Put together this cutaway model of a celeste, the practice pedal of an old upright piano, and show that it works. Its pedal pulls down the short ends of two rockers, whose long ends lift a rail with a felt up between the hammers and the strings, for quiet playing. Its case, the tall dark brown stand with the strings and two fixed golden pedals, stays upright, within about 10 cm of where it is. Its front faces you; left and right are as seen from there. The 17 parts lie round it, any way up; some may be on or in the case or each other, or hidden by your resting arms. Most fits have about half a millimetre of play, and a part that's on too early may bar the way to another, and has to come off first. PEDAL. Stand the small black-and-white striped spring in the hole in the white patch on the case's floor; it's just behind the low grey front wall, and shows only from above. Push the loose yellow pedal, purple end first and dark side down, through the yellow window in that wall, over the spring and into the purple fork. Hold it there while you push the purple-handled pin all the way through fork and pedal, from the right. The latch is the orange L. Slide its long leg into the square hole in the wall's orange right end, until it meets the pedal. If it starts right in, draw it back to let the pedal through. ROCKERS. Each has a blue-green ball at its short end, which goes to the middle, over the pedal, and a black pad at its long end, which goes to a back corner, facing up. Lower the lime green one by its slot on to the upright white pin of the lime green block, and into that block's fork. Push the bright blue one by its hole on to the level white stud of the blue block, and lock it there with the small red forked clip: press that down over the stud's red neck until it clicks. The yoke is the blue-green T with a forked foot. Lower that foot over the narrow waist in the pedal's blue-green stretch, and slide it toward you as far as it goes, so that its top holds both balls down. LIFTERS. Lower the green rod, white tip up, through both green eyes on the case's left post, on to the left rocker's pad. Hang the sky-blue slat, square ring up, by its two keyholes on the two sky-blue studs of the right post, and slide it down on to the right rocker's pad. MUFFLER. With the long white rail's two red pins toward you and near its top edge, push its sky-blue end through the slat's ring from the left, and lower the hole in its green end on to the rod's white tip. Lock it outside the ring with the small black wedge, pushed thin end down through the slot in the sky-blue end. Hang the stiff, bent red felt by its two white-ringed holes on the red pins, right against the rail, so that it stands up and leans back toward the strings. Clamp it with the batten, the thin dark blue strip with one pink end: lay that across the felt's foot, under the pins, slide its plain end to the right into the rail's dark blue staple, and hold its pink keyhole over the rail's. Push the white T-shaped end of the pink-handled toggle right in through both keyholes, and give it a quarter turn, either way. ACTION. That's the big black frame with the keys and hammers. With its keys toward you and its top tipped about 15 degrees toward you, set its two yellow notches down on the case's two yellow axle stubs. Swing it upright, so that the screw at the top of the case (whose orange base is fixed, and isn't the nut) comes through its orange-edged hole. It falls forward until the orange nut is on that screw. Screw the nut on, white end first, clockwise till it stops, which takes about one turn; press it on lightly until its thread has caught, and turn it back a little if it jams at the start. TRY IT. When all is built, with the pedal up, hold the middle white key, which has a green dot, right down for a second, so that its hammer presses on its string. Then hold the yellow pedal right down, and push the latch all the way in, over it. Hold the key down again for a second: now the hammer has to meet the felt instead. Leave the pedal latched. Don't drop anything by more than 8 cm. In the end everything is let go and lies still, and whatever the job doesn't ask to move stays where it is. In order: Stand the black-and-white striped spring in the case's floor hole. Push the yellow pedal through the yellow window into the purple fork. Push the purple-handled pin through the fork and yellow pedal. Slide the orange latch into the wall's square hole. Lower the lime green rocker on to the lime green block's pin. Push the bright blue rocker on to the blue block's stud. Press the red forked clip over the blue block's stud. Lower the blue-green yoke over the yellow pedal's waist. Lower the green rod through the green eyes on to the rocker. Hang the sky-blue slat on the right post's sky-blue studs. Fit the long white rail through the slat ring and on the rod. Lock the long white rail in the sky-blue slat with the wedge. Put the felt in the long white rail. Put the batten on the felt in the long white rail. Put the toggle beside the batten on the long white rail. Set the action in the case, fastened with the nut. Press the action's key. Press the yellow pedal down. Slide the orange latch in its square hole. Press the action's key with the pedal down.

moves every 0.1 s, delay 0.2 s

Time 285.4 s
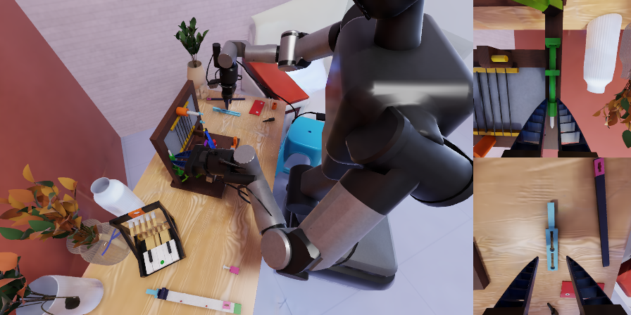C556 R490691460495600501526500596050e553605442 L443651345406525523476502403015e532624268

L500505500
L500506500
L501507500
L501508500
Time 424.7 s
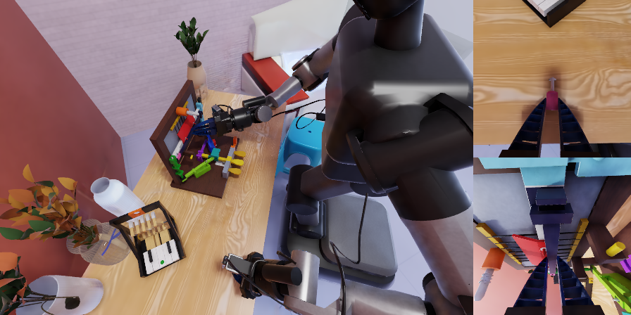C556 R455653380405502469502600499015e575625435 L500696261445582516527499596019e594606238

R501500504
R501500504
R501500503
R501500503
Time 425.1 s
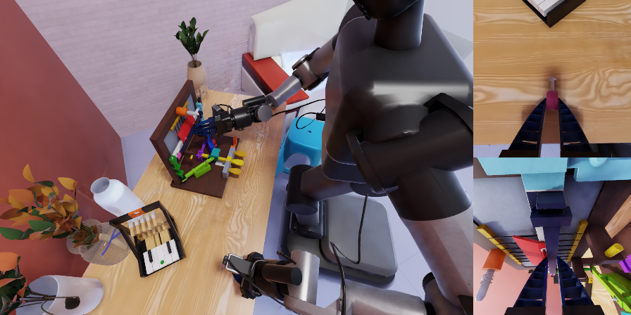C556 R456653381405502469503600499015e575624436 L500696261445582516527499596019e594606238

R501500502
hold
hold
hold
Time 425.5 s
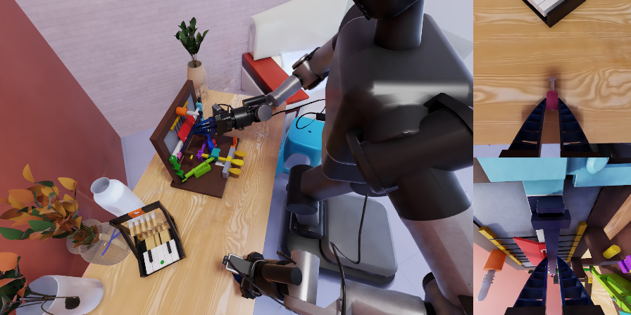C556 R456653381405502469503600499015e575624436 L500696261445582516527499596019e594606238

R500500503
R501500504
R501500503
R500500503
R500500504
R500500504
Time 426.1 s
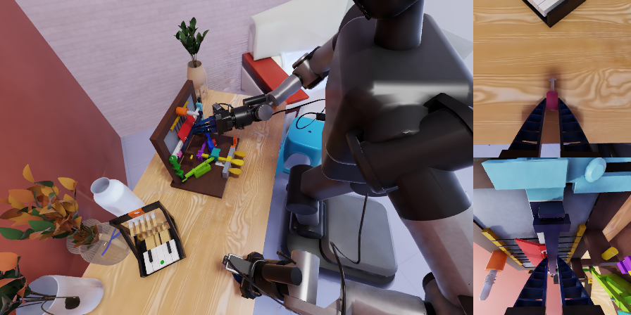C556 R456653382405502469502600499015e576623437 L500696261445582516527499596019e594606238

R500500504
R500500505
R500500503
hold
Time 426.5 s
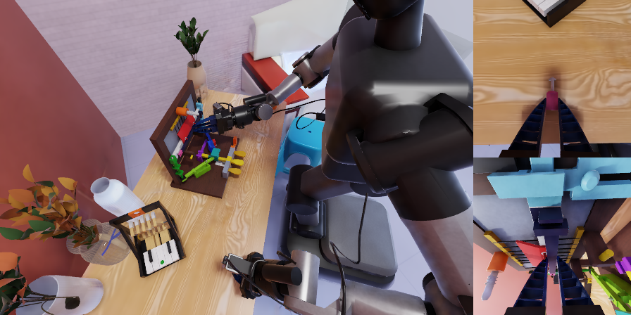C556 R456653384405502469503600499015e576623438 L500696261445582516527499596019e594606238

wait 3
L499500503e498501500
L495502512502500499490e493505500
L491503526504501498490e487511502
L486503538506501497490e481516504
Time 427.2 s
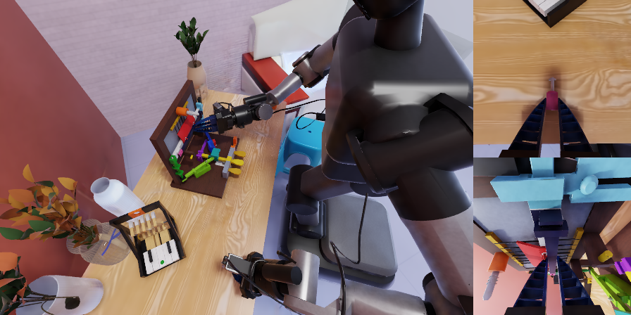C556 R456653384405502469503600499015e576623438 L499696261445582516526499597019e594606238

L483503548507502497490e476519505
L480500558508502497490e470521507
L480497564508502496490e465522510
L478493569507503496490e459522513
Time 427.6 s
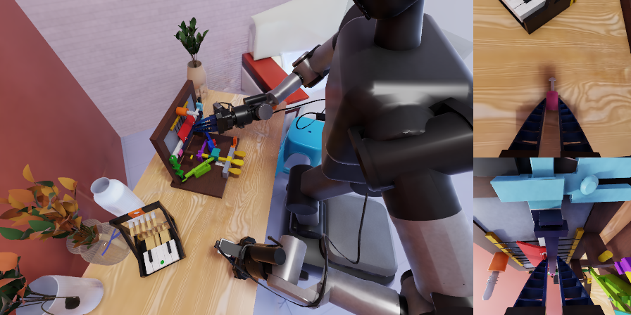C556 R456653384405502469502600499015e576623438 L494698277450583523527489596019e585613240

L478489571505504497490e454521515
L478484571504504498490e451517518
L479480569502504498490e448513520
L480475565500504500490e446509522
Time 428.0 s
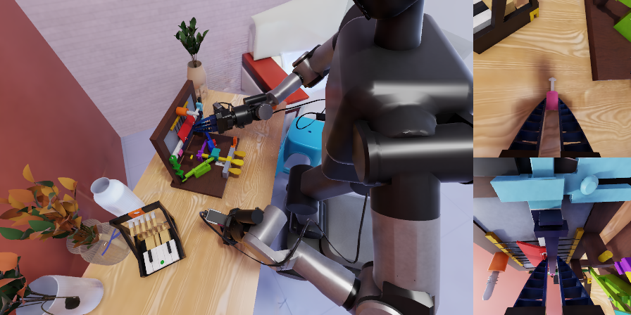C556 R456653384405502469502600499015e576623438 L486696303456584531528480594019e568621245

L480471560499503502490e446504524
L481469554497502503490e447498526
L481466547496501506490e448493527
L481463541495500508490e451489527
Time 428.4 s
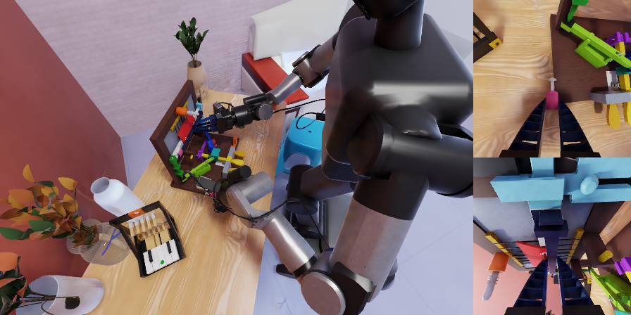C556 R456653384405502469502600499015e576623438 L480688325458585532529479593019e550624252

L482463534495499509490e455486527
L481462529495499510490e460483526
L483463523496498511490e465481524
L484464520497497511490e470481522
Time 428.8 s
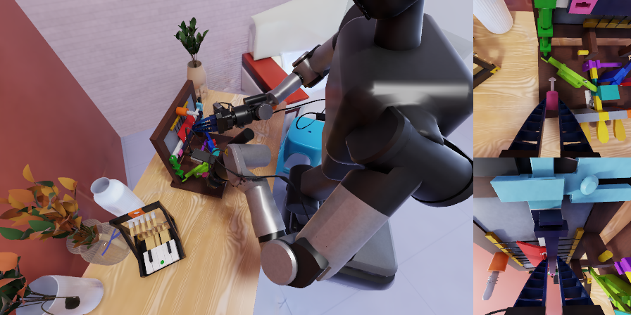C556 R456653384405502469502600499015e576623438 L471673341448582524528490595019e528619264

L487468516497498510490e476483519
L489473512498498509490e481485516
L492480509499499506490e487488511
L496488506499500504490e492493507
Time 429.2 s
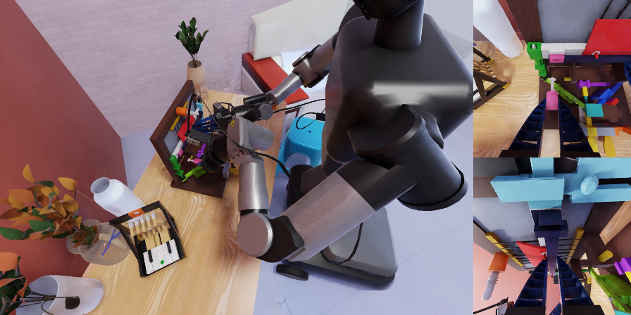C556 R456653384405502469502600499015e576623438 L465659347436575517524498597019e517612271

L499495504e497497504
L501499502
L501499502
L500499502
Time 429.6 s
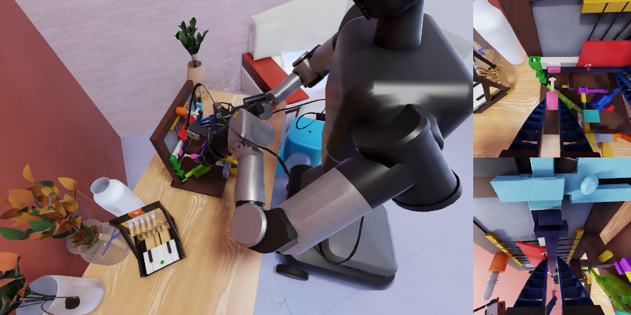C556 R456653384405502469502600499015e576623438 L463655348432572516523500597019e514609274

hold
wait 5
L498500500
L497500501
L496499502
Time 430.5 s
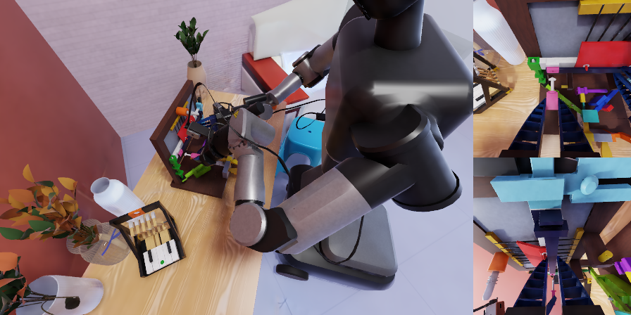C556 R456653384405502469502600499015e576623438 L463655349432572516523500597019e514609274

L498499502
L497499501
L496499502
L495499502
